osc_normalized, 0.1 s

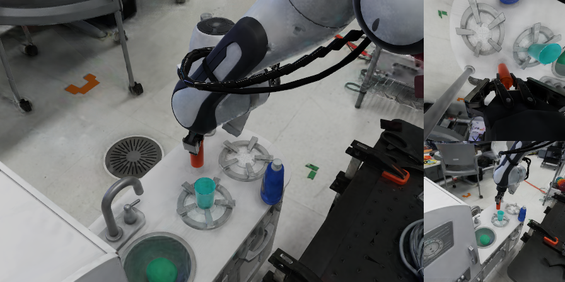R 700 -75 88, 14 4 -99, -34 94 -1, 33. Camera 257 404 814, 43 -52 -74, -77 -64 0

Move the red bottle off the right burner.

[-0.001, 0.000, 0.004, 0.000, 0.000, 0.000, 1.00]
